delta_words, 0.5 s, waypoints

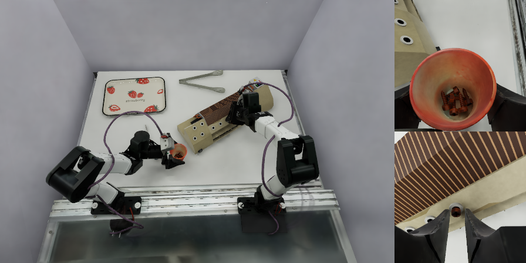R 176 861 571, -32 70 63, 94 33 10, 20. L -45 871 388, 96 22 15, 15 -1 -99, 65. Camera 958, 2 86 50, 100 -3 0

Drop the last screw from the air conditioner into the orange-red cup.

R right 9 up 13 near 20 tipnear 2 tipright 1 close 20 L right 0 tipaway 0 close 25
